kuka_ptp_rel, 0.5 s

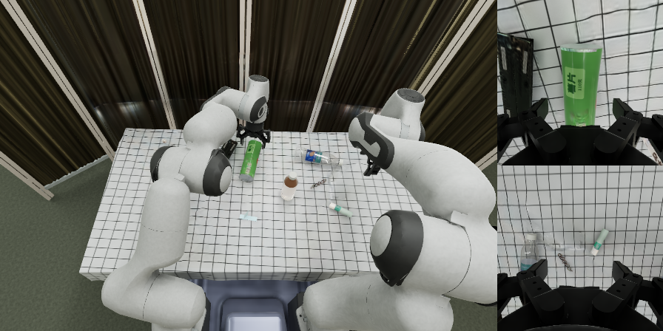R joints 10 -11 -28 -133 -6 123 35, 457 -402 276, 0 0 -100, -100 7 0, 85. L joints -12 50 -12 -71 7 108 -58, 657 -3 108, -19 4 -98, -19 -98 0, 85. Camera -107 29 1114, 55 -1 -84, 1 -100 2

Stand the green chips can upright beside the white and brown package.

R: PTP_REL {A1 0.02, A2 -0.02, A3 -0.01, A4 -0.01, A5 0.08, A6 0.10, A7 -0.03}
R: GRIP(85.0)
L: PTP_REL {A1 -0.22, A2 2.01, A3 0.61, A4 -4.11, A5 0.47, A6 6.08, A7 0.43}
